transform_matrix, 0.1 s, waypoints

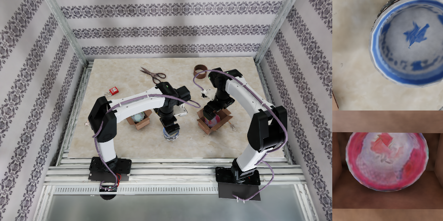R 271 -197 134, -4 -3 -100, 69 -73 0, 91. L 192 47 134, -2 4 -100, -83 -55 -1, 92. Camera -193 -7 925, 50 6 -87, 9 -100 -2
right matrix: 0.728 0.685 -0.036 0.271 0.684 -0.728 -0.031 -0.197 -0.047 -0.003 -0.999 0.134; gripper: 0.091
left matrix: 0.555 -0.832 -0.015 0.192 -0.831 -0.555 0.043 0.047 -0.045 -0.011 -0.999 0.134; gripper: 0.092

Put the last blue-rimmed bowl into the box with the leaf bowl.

right matrix: 0.722 0.691 -0.012 0.275 0.691 -0.723 -0.010 -0.193 -0.016 -0.001 -1.000 0.158; gripper: 0.093
left matrix: 0.566 -0.824 -0.001 0.187 -0.824 -0.566 0.018 0.026 -0.016 -0.009 -1.000 0.138; gripper: 0.093
